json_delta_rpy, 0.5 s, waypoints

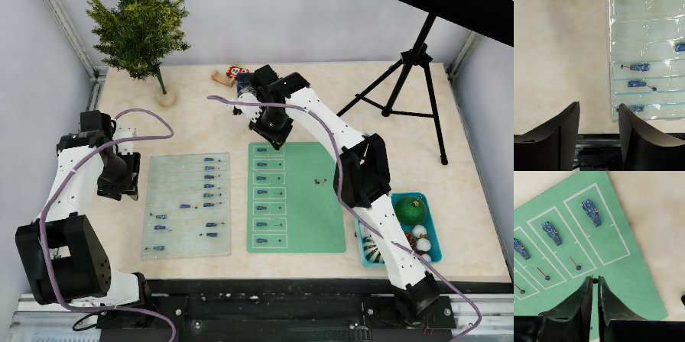R 427 -12 63, 14 23 -96, 89 -45 2, 5. L 258 352 112, 24 -1 -97, -1 -100 1, 40. Camera -155 16 959, 49 2 -87, 0 -100 -2

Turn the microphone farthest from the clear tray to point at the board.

{"right": {"position": {"x": 7.3, "y": -12.9, "z": -3.0}, "rotation": {"roll": 0.8, "pitch": 4.0, "yaw": -29.7}, "grip": 0.00}, "left": {"position": {"x": -0.1, "y": -0.1, "z": 0.0}, "grip": 0.45}}
